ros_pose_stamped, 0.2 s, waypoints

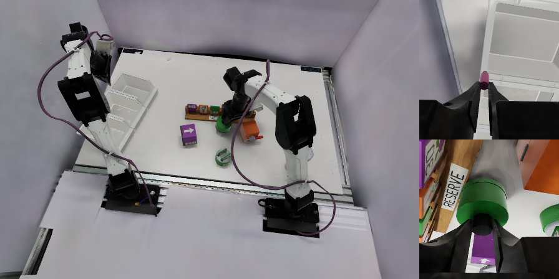R 342 -29 70, 2 6 -100, -89 -45 -5, 25. L 447 508 134, 40 -3 -92, -10 -99 -1, 12. Camera -198 5 891, 47 3 -88, 11 -99 2
right_pose: {position: {x: 0.3418, y: -0.0292, z: 0.0703}, orientation: {x: -0.852, y: 0.523, z: 0.005, w: 0.032}}
right_gripper: {position: 0.0253}
left_pose: {position: {x: 0.4472, y: 0.5083, z: 0.1338}, orientation: {x: 0.978, y: -0.050, z: 0.203, w: 0.005}}
left_gripper: {position: 0.0118}

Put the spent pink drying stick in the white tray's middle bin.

right_pose: {position: {x: 0.3192, y: -0.0437, z: 0.0623}, orientation: {x: -0.830, y: 0.557, z: -0.004, w: -0.016}}
right_gripper: {position: 0.0000}
left_pose: {position: {x: 0.4458, y: 0.5084, z: 0.1317}, orientation: {x: 0.979, y: -0.050, z: 0.199, w: 0.007}}
left_gripper: {position: 0.0000}
